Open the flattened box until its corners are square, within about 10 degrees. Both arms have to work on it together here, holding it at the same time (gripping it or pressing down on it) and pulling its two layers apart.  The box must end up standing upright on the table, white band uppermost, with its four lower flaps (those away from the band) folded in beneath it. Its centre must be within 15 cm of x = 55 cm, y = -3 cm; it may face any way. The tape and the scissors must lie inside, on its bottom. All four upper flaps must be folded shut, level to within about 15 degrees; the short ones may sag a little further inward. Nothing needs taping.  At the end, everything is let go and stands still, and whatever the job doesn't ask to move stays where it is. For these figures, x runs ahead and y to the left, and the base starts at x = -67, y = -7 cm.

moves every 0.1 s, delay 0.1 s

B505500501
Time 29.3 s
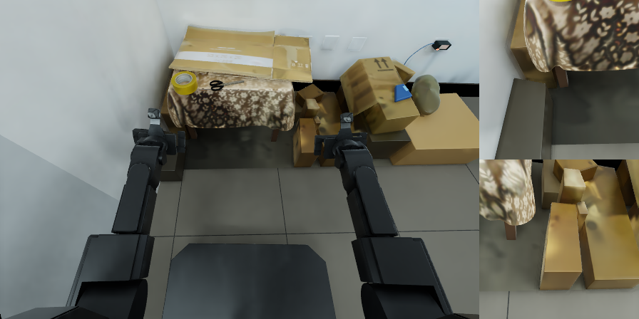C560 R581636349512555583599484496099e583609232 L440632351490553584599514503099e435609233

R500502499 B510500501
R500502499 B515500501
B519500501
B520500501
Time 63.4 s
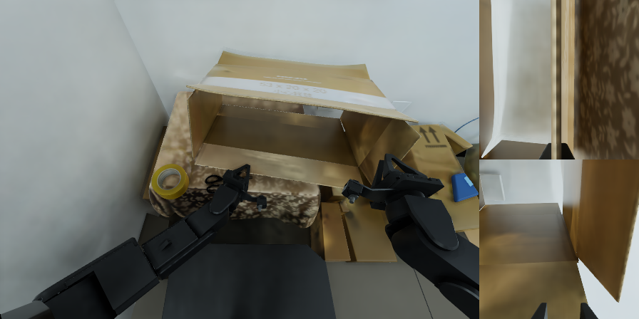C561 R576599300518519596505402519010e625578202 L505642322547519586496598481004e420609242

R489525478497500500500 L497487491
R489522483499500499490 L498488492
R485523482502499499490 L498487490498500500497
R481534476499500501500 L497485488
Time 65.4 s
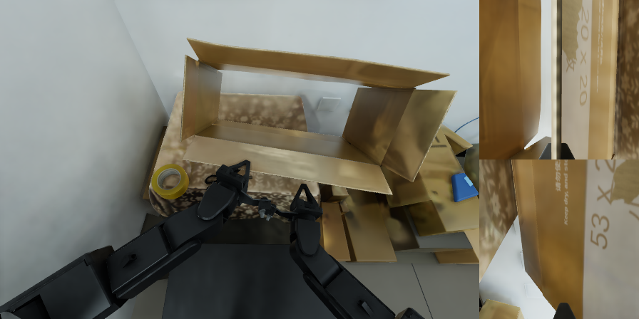C561 R544640308520509598504400508000e587609209 L504617312548522585496597478004e411605239

R490511527 L497487504500500500497
R488512534 L497483505
R494505538 L497483504
R502505536 L497485504
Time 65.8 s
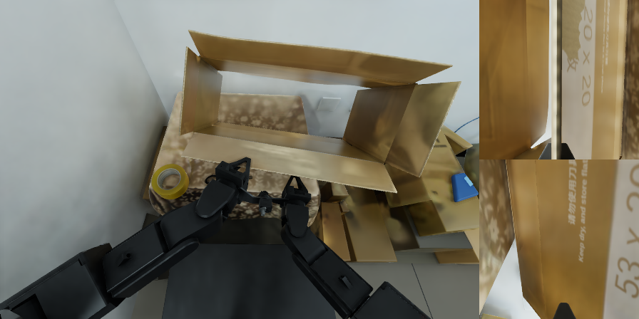C561 R540643320518508598504400507000e582612219 L504612313548522585496597477004e410604240

R508503536 L497487504
R507501525 L497490504
R508500526 L497490504
R508502531 L497490503
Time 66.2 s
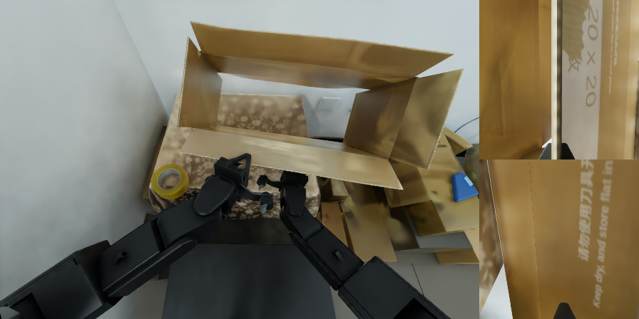C561 R542643330517508598503400508000e581613229 L504609313548522585496597477004e410604241

R510501539 L497488504
R509498529 L497490504
R506485506499502499500 L497471507499500500497
R502472488496501500500 L498453509496500501497
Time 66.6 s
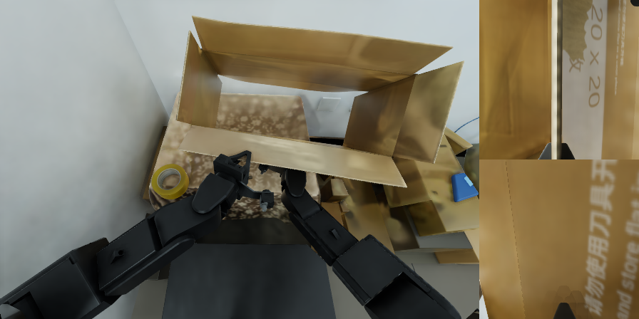C561 R544643341518511598501401511000e581612234 L504606312548527583494596472004e411604245

R500451482 L500431517
R504442484503499501500 L504425520505499496497
R504439483503500500500 L507430519504500496497
R504436482504500500500 L507432520505501497497
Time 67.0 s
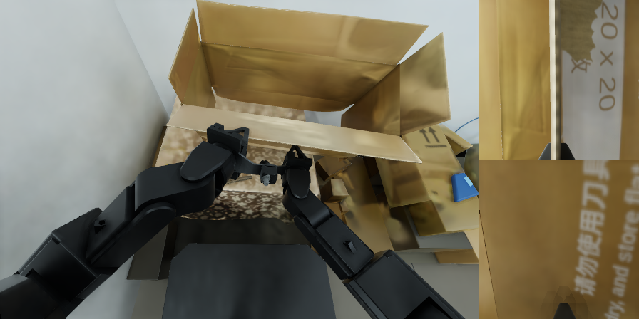C561 R542629334518515597502401515000e584612229 L503587318546531583492595470004e415602255

R500435478505499502500 L506437524505500497497
R500438475504499501500 L507445527504500497497
R499449474503499501500 L506465526503500497497
R499458476503499501500 L505481526
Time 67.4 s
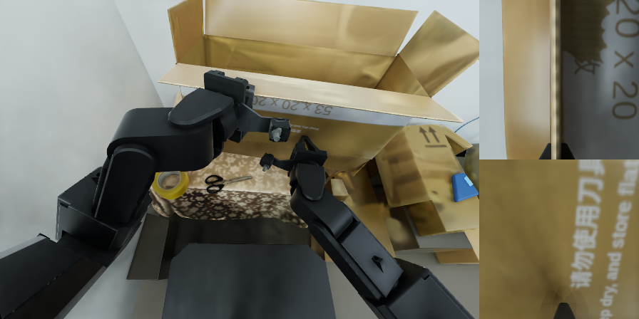C561 R541606326519512597503401512000e588610225 L505566326548526584494596474004e425599271

R498467476 L505493523
R498479484 L504496517
R504489478501498501500 L503495512
R511499469498499499500 L503497507
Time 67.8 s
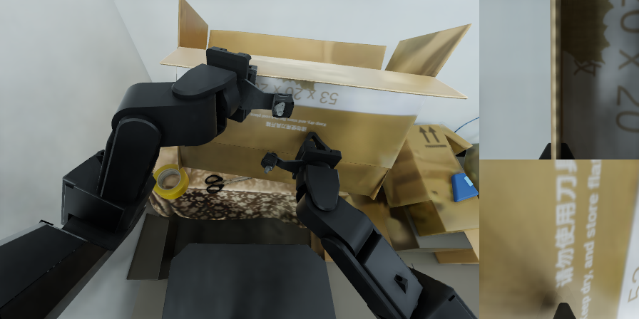C561 R541595318518511598504401510000e589610221 L506563332548526584494596474004e427597277

R513502462497499498500 L503497508
R513501464 L502496508
R514503465499499500500 L503496506
R516508464497499499500 L502496506
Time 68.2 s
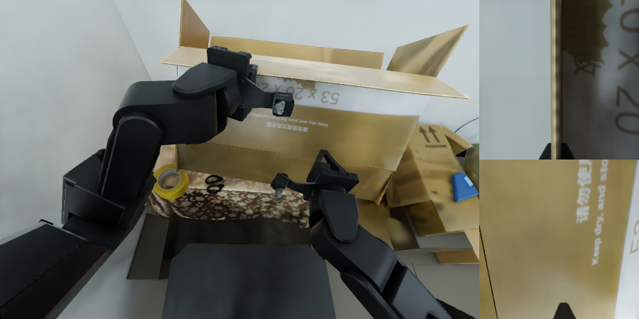C561 R545596305518513597505401513000e595606210 L506563333548526584494596474004e427596277

R510503478 L502497506
R514507482 L502497506
R520510480 L501498504
R525521474498500496500 L500499502
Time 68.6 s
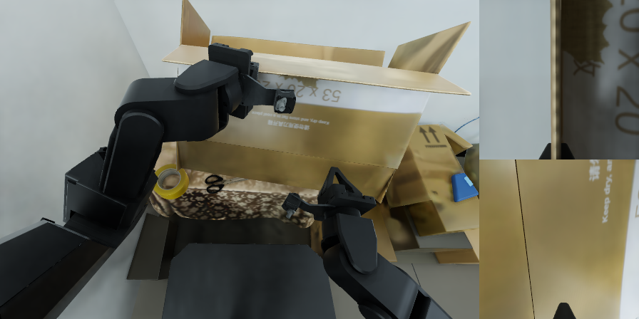C561 R549597296518514597508401513000e602600201 L507562334548525584495596474004e428596278

R520519483498500495500
R516513488499500496500e518483493
R515510488
R514512487499499497500
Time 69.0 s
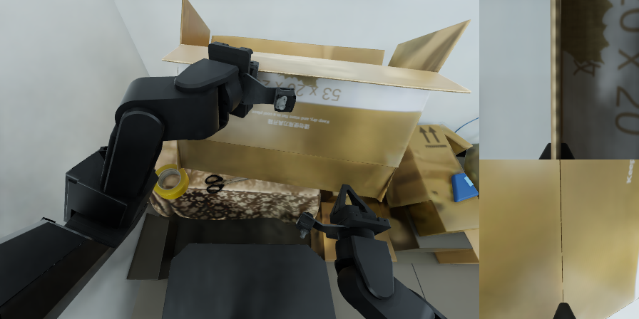C561 R555602289518514597507401513000e608592194 L507562334548525584495596474004e428596278

R512512489499499497500
R511509492499499496500
R510506494499500497500
R509505494
